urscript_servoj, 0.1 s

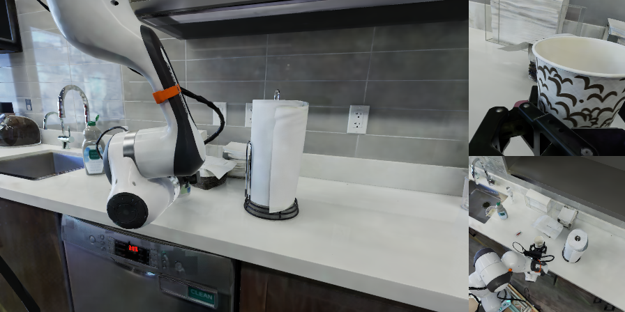R joints -23 8 8 -158 133 107 1, 516 40 89, 86 50 -12, 51 -85 13, 78. Camera 12 -460 312, 84 50 -22, 52 -85 3
servoj([-0.3952, 0.1384, 0.1354, -2.7604, 2.3194, 1.8662, 0.0203])
rq_move(29)

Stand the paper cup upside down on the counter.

servoj([-0.4362, 0.0514, 0.0604, -2.8046, 2.3429, 1.9429, -0.3379])
